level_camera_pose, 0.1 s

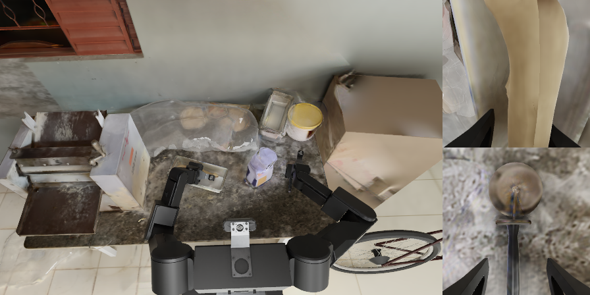R 358 1168 611, 9 93 37, 97 0 -23, 55. L -136 1153 625, 14 81 57, -22 58 -78, 37. Camera 1227, -1 83 55, 100 1 0
R590792403509593537597500477055 L466788406514581557478558422037

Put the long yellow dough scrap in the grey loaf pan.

R590792403509593537597500477056 L464788401513582556476557422038
